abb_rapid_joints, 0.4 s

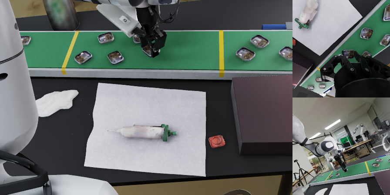R joints 4 27 -11 -117 10 144 34, 599 -74 91, 2 0 -100, 75 66 2, 46. Camera -123 -204 748, 63 14 -76, 9 -99 -11
MoveAbsJ [4.0,27.4,-11.1,-116.7,10.4,144.5,33.7], vmax, fine, tool0;
g_MoveTo 45.8;

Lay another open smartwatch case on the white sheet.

MoveAbsJ [9.4,17.3,-13.8,-132.4,9.6,148.8,47.3], vmax, fine, tool0;
g_MoveTo 5.8;
